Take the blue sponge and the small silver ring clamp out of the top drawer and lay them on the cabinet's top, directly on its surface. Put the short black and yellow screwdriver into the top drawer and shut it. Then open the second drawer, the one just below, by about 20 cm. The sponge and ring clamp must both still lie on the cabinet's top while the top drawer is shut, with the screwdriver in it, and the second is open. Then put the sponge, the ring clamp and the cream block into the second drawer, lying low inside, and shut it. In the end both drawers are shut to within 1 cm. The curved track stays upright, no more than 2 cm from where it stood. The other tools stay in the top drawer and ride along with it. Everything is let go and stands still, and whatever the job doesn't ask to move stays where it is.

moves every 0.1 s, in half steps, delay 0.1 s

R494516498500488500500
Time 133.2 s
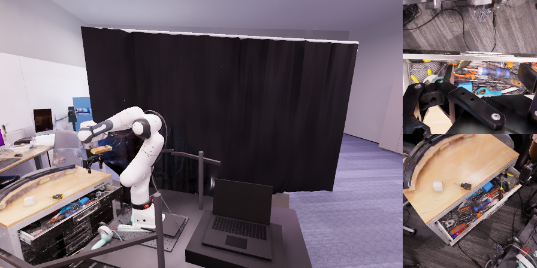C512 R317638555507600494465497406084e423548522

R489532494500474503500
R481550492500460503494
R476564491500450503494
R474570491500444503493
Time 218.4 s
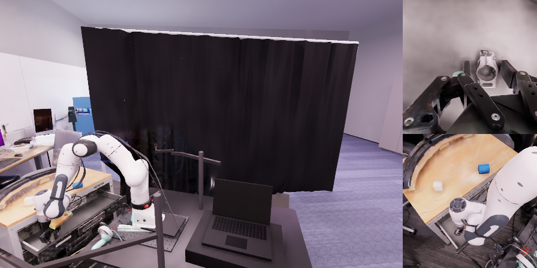C512 R265733503500600500493500400044e333578521

R504500501
R503500500
hold
hold
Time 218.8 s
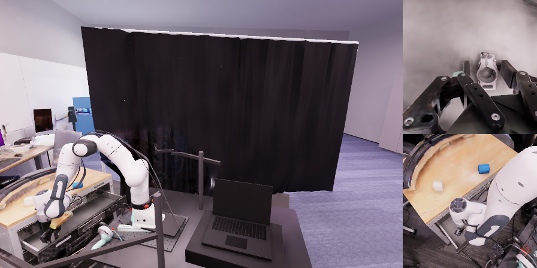C512 R265733503500600500493500400044e334577521

R500464500500508500500
R500428500500514500500
R503384500500520500506
R506354499500524497506
R513338497498528496508
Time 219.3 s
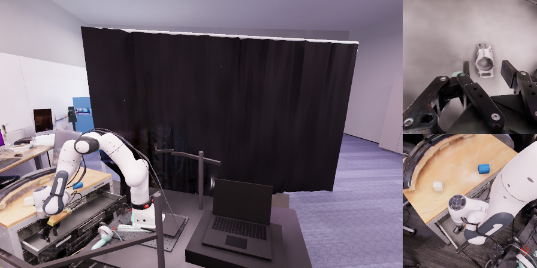C512 R263722504499600502485501401050e339571521

R515332494497530497500
R516336493497530497506
R515340494497530497500
R504346498495532496508
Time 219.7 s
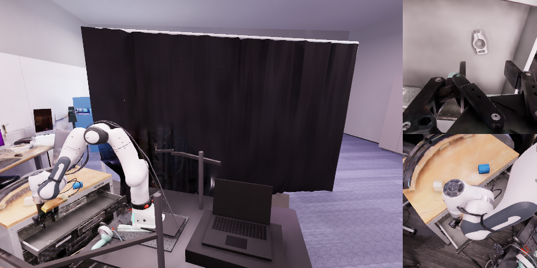C512 R263697505499600502471502404057e353558523

R492350501495534496505
R472360509494534498508
R453370516494534498500
R438400522494532498500
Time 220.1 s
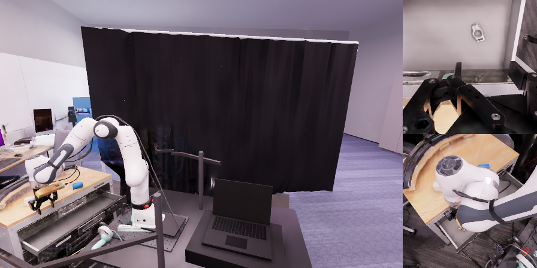C512 R261674507499600503456502410066e363552524

R429426524494530498500
R420458525494528495500
R412478526494526495500
R403498527494526495500
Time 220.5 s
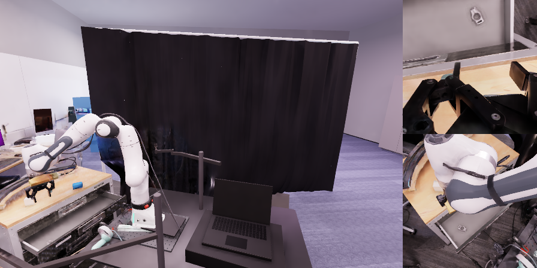C512 R253662514498600503443502418066e363552526

R396510526494524495500
R393516527492524494500
R393516527491522495500
R395514525493522496500
